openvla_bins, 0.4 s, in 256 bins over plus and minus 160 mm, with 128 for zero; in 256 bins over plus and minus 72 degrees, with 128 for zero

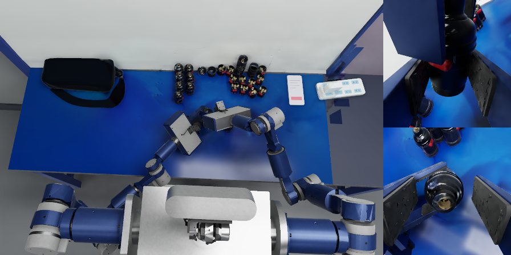R 70 -59 1245, -43 -19 88, 89 -26 38, 53. L 51 -61 1279, 63 -64 44, 49 77 42, 35. Camera 1297, 1 -30 -95

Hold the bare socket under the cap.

132 129 120 128 128 128 159 128 128 128 128 128 128 0
